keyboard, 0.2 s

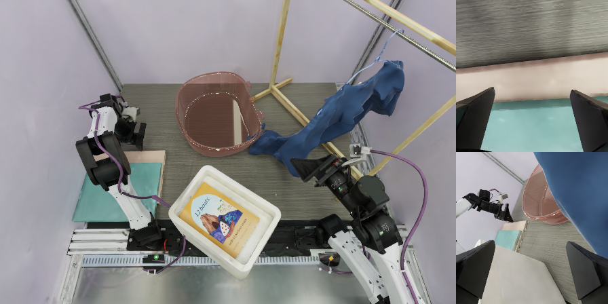R 205 653 336, -50 5 87, 62 72 31, 89. L -426 888 537, 1 98 19, 99 1 -14, 88. Camera 956, -2 87 49, 100 2 0

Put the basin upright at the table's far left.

L> a6 f2 w5 q2
